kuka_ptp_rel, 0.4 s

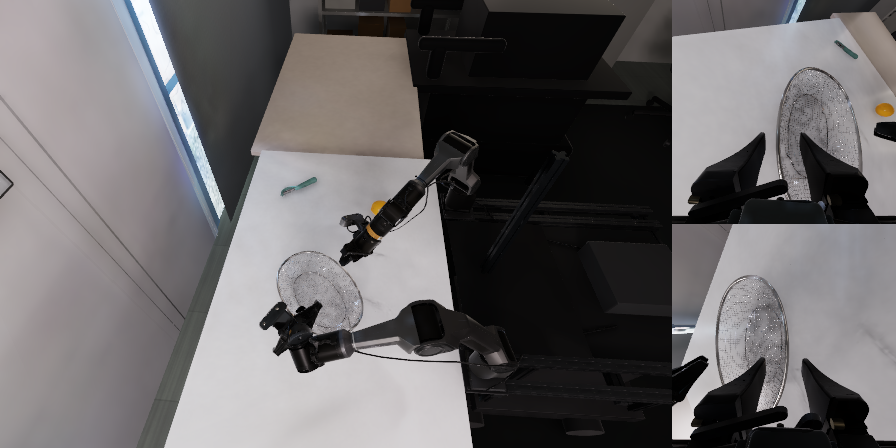R joints 51 117 -89 -22 40 110, 381 44 107, 50 16 -85, -62 -63 -48, 47. L joints 8 133 -109 -48 68 59, 514 243 104, 27 -63 -73, -61 -70 38, 45. Camera 371 617 1001, 5 -62 -78, -100 -9 0

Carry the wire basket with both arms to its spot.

R: PTP_REL {A1 -0.28, A2 4.67, A3 -1.31, A4 -2.81, A5 -2.96, A6 2.49}
R: GRIP(45.1)
L: PTP_REL {A1 -0.77, A2 1.42, A3 4.14, A4 -2.13, A5 -4.25, A6 3.95}
L: GRIP(44.8)
